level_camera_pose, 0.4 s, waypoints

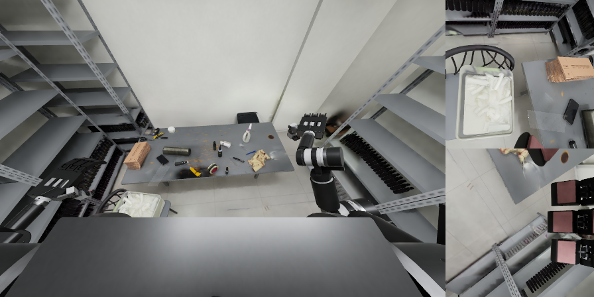R 484 545 514, -15 63 76, 99 4 16, 39, tips -23 92 160, -33 131 159, -39 153 137, -35 171 109. L -741 696 262, 65 63 42, 67 -21 -71, 122, tips -34 -91 164, 68 -223 214, 64 -250 188, 62 -267 155. Base. Camera 1205, 1 79 61, 100 -1 0
R621636378485563576599504516039t500500500i500500500m500500500r500500500 L315674315565563542567479429122t500500500i500500500m500500500r500500500 B500500500

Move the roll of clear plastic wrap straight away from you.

Rt500500499i500499500 L315674315565563543567479429122 B520498486
